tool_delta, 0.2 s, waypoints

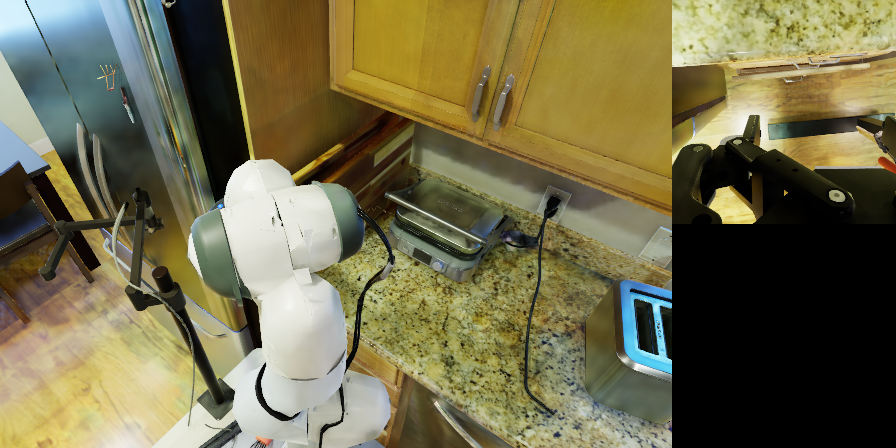R -165 948 715, 25 96 10, 72 -12 -69, 85. Camera 1051, -1 70 71, 100 1 0

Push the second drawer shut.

done
